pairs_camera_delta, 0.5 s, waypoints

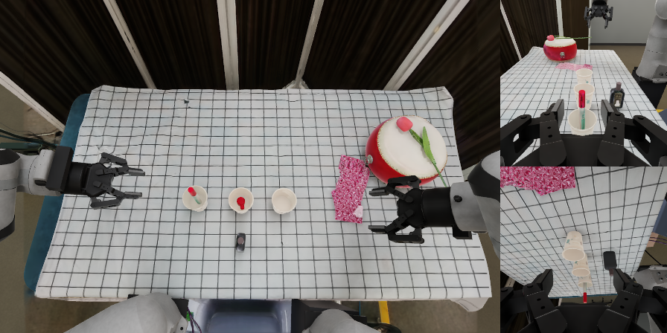R 284 100 614, -64 17 75, -17 92 -35, 72. L -278 42 657, 95 12 30, 0 94 -35, 45. Camera 853, 1 -35 -94

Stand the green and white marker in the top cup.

done
